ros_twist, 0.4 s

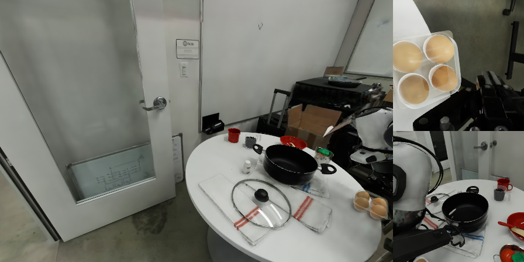R 233 -169 117, -55 -8 -83, -83 -1 55, 0. Camera 346 692 602, 71 -52 -47, -58 -81 2

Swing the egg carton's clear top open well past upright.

twist: {linear: {x: 0.001, y: 0.001, z: 0.000}, angular: {x: -0.01, y: 0.01, z: 0.00}}
gripper: {position: 0.000}
